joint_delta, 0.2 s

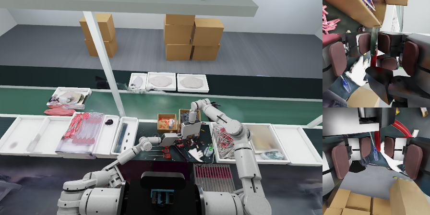R joints 2 87 131 36 -44 78 5, 508 -243 89, -22 -5 -98, 27 -96 -1, 30. L joints -110 -99 143 -77 -45 35 -54, 567 -244 79, 25 -89 -38, 10 -37 93, 15. Camera -80 15 1358, 62 0 -78, 3 -100 2

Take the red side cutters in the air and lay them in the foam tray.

R500500500500500500500505 L500500500500500500500499
